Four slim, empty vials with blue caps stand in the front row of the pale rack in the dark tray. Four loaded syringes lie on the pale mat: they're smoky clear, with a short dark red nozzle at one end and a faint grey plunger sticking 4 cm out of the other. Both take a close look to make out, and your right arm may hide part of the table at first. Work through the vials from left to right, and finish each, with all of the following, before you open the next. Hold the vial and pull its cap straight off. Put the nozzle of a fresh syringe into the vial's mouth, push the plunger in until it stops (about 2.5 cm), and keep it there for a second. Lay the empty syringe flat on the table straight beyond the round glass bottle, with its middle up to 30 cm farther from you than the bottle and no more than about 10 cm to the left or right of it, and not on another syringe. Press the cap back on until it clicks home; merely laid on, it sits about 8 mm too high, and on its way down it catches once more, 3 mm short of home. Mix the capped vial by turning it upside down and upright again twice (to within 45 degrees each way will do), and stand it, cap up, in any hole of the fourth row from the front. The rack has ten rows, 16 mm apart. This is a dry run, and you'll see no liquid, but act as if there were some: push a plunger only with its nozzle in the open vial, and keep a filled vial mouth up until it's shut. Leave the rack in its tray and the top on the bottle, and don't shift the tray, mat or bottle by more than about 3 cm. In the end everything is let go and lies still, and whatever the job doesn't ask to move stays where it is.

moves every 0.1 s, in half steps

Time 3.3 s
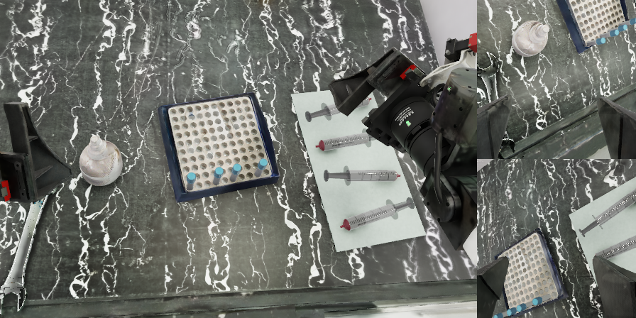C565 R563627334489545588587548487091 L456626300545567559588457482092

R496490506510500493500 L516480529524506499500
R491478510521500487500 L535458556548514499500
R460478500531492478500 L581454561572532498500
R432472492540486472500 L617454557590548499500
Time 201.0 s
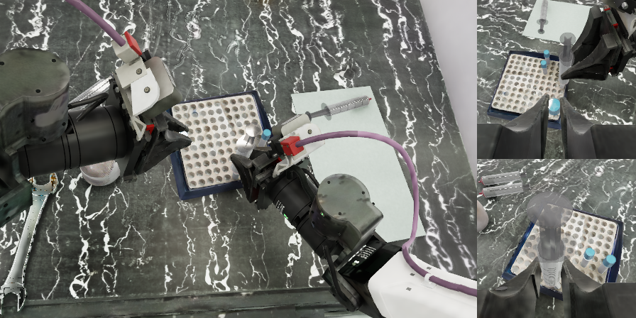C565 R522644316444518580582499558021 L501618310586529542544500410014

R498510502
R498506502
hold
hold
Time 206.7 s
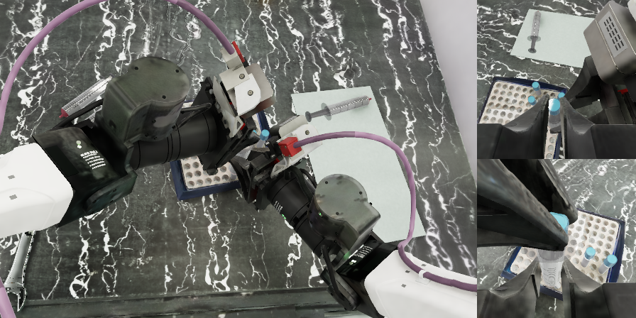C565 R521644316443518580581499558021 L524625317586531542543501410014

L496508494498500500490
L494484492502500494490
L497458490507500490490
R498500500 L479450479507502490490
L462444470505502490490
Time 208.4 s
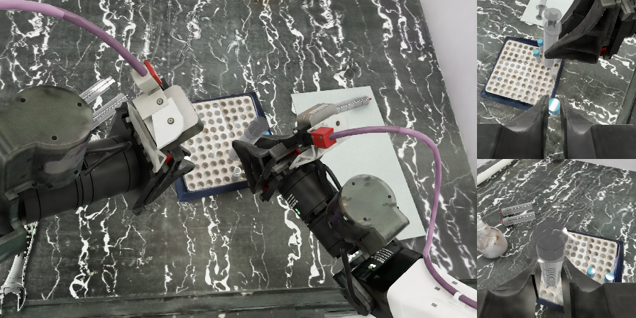C565 R519631318442509581581513557021 L502617301579538549552501415014

R411458619439502553490 L496518496496498502490
R409454623435504558490 L496516496
R411462615430508562490 L498514496
R414472611428512562490 L500506498
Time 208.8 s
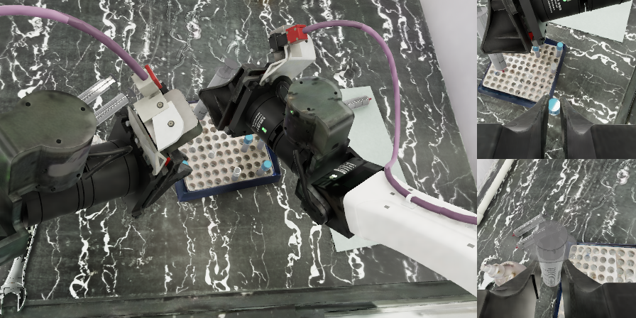C565 R507633337444526579579547540021 L502619301578540549553500415014

R418494608423518560490
R418506606421522558490
R420508608423528558490
R422506610425532556490
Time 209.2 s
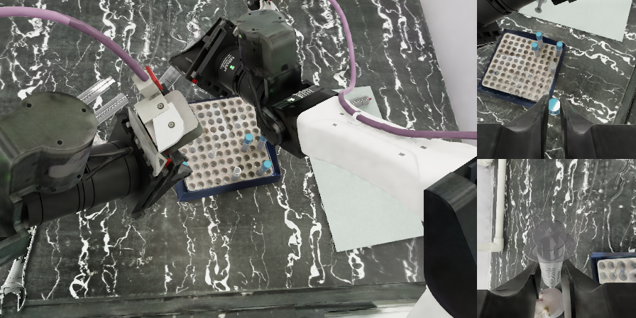C565 R495641354447546571569572504021 L502619301577540549553500415014

R426512604425536554490
R430518600425540552490 L500496502
R435524597433542548490 L502496502
R434530599437542547490 L500496500
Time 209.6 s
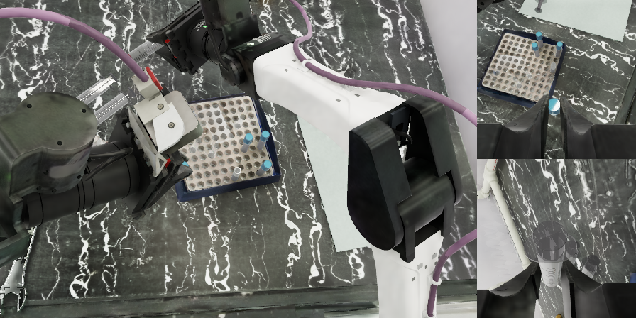C565 R484650369451562562552577463021 L502619301578540549553500415014

R441520593458532542490 L500496500
R445508589474526537490
R467508558484516527490
R480506537493510520490
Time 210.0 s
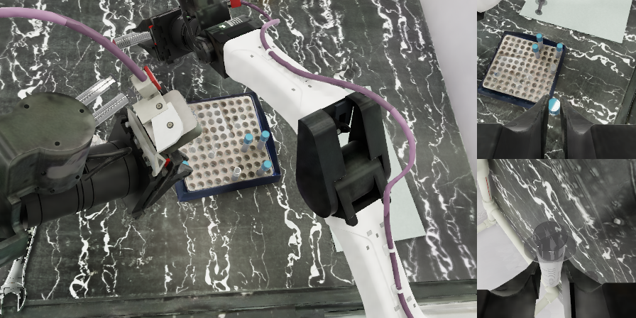C565 R478662379453568556538573443021 L502619301578539549553500415014

R491500520497504514490
R491492520501502512490
R489478523507500512490
R489464525509500513490
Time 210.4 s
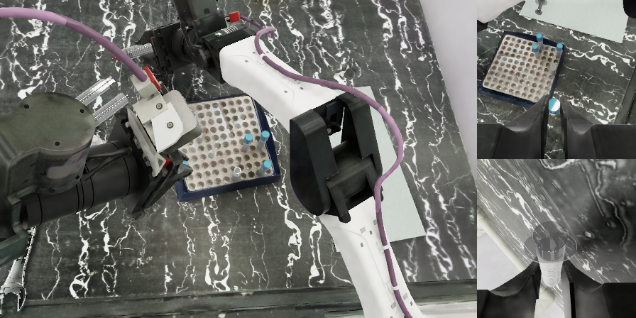C565 R478669378455572552537568437021 L502619301578539549553500415014

R486450527513498515490
R484440529515498515490
R484436531515498515490
R484438531515498515490
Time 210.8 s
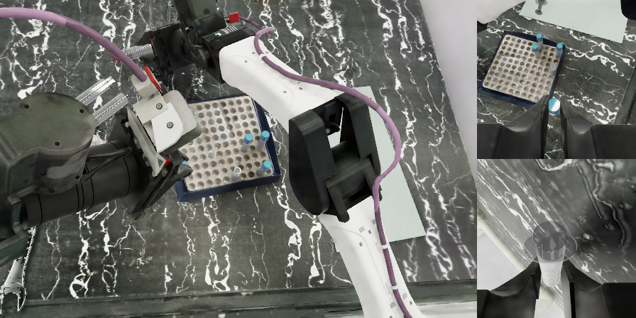C565 R478668379454571553537569438021 L502619301578539549553500415014

R486444527515500513490
R493466516510500509490
R494484508506500506490
R494488502
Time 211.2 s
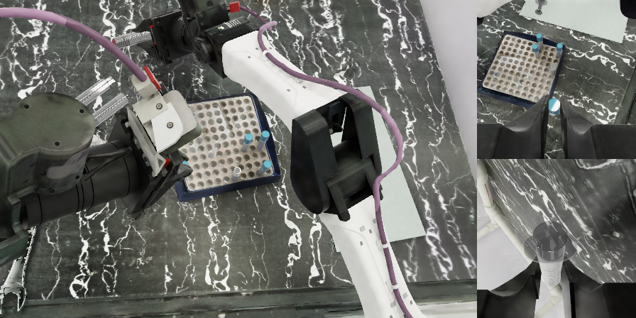C565 R477663382451567556533574441021 L502619301578539549553500415014

R496492502
R500496500
hold
hold
